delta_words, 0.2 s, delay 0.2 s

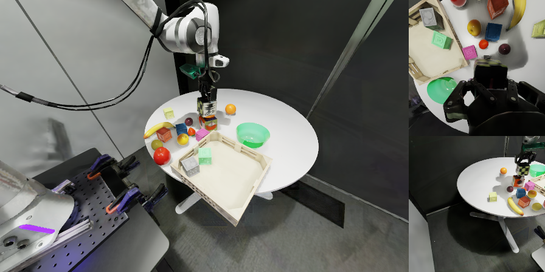R 6 301 596, -1 100 -3, -44 2 90, 68. Camera 468, -1 65 76, 100 2 0

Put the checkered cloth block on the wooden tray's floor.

R right 45 up 31 near 108 tipaway 1 ccw 10 tipleft 1 close 40
